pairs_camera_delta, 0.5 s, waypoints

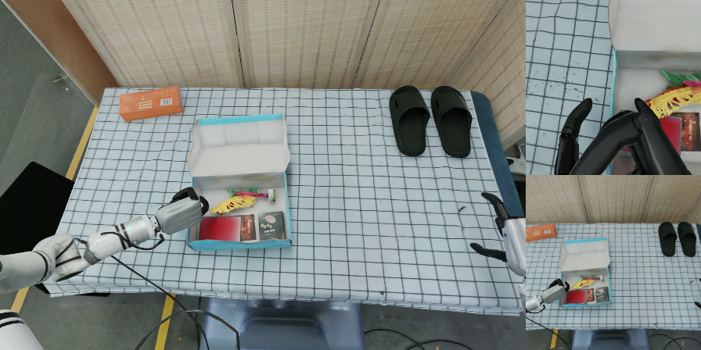R 467 101 638, -45 -25 86, -2 -96 -29, 105, tips -30 65 141, -36 157 141, -34 81 86, -46 80 70, -60 81 56. L -201 66 814, -5 -2 100, 100 -6 5, 53, tips 33 86 125, 53 129 140, 45 79 82, 56 80 65, 68 77 50. Camera 879, -6 -40 -91

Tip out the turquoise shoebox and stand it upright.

L: position x=+1 y=+17 z=+43 rotation rx=+0.0 ry=+0.0 rz=-0.1 grip=-3 thumb thumb_x=+0 thumb_y=+0 thumb_z=+0 index index_x=+0 index_y=+0 index_z=+0
